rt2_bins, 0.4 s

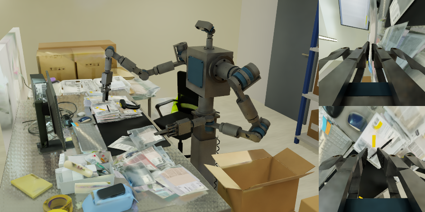R 598 -447 168, 12 -12 -99, -70 -72 0, 26. L 416 180 128, 99 4 -13, -12 -15 -98, 6. Camera 953 1672 886, -33 -88 -34, -94 35 0

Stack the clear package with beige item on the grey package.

0 128 128 128 128 128 128 181 190 18 66 153 138 50 255
